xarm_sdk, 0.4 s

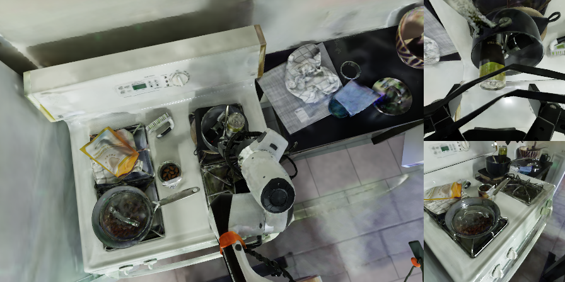R 666 -95 235, 61 -5 -79, 11 99 2, 88. Camera 458 55 1062, 26 -7 -96, -28 -96 0
arm.set_servo_cartesian([666.1, -95.5, 234.6, 178.5, 37.5, 172.6])
arm.set_gripper_position(850)

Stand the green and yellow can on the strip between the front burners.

arm.set_servo_cartesian([691.5, -102.7, 229.3, 180.5, 37.9, 174.9])
